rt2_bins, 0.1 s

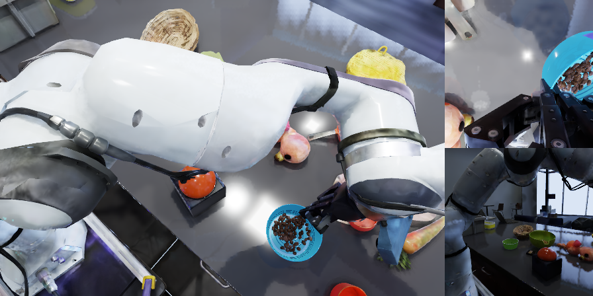R 408 -467 91, -22 35 -91, -97 0 23, 4. Camera 172 -426 723, 34 29 -89, 63 -77 -1

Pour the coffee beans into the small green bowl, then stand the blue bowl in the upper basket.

0 128 128 128 128 128 128 254
